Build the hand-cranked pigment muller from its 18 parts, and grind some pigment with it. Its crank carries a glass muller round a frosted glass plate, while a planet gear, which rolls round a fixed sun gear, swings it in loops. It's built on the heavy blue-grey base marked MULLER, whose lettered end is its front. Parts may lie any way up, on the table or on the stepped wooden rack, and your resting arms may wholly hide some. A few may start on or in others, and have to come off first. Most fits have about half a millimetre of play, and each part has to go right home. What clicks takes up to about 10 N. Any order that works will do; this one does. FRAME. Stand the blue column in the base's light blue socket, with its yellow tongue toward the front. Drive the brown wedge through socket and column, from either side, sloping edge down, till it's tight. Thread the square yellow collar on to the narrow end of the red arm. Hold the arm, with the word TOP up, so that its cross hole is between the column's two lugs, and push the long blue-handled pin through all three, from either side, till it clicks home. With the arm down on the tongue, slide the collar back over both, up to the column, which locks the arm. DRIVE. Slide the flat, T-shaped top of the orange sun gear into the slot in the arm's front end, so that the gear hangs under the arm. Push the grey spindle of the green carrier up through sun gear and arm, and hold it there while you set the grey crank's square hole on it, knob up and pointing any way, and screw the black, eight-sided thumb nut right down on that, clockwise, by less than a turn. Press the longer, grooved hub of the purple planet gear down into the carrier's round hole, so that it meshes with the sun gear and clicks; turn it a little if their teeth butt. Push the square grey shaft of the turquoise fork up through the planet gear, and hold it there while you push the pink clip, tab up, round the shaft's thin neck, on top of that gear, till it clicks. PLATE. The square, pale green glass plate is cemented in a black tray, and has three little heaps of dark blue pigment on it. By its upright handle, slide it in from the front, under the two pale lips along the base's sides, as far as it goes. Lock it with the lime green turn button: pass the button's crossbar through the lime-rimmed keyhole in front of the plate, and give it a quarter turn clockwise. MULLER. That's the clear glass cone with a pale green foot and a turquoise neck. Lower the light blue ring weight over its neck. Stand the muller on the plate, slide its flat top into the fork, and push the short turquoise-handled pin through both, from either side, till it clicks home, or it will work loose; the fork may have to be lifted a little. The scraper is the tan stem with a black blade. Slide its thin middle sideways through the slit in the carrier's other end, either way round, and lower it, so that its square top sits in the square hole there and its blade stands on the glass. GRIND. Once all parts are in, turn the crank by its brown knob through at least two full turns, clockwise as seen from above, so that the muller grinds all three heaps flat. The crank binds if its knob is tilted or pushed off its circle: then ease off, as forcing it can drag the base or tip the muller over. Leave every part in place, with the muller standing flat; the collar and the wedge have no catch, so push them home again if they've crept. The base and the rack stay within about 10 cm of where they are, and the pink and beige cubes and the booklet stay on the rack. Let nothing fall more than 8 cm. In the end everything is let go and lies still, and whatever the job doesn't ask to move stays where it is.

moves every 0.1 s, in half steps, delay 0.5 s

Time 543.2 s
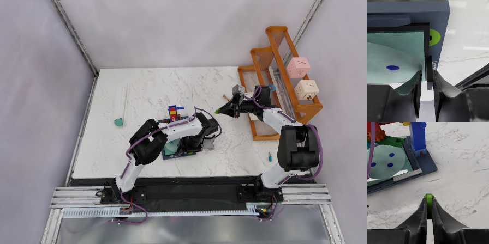C561 R540702377404519520521501598005 L494734338476597491517496402014

L497496539509502501500
L498496545510502500500
L497496549511502498500
L497496549514504497500
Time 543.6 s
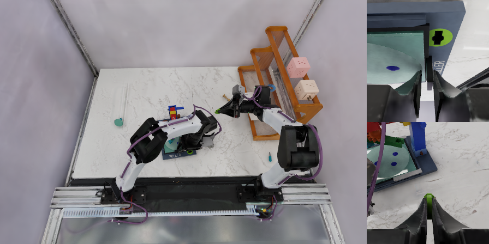C561 R540702377404519520521501598005 L493734340476597491517495402014

L497496549514504497500
L497496549516504499500
L497496549516504499500
L497496549518504498500
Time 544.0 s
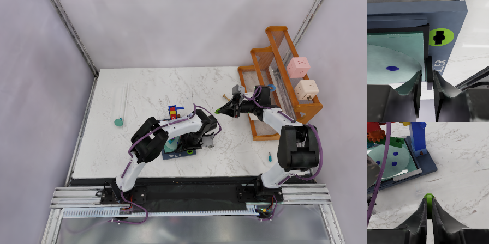C561 R540702377404519520521501598005 L493734340475596489518493402014

L497496549518504498500
L500500500500500500500
L500500500
hold
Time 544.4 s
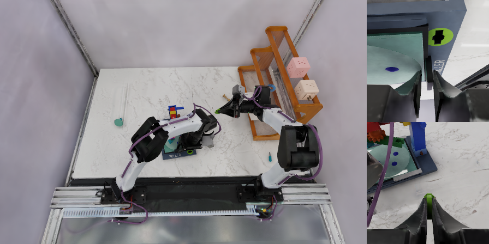C561 R540702377404519520521501598005 L493734340476596487517491402014

L502500504
L502500504
L502500504
L502500501
L503500499
L503500499501500498507
L501500498501500498507
L501500498501500498505
hold
L501498496
L501498496
L501498496
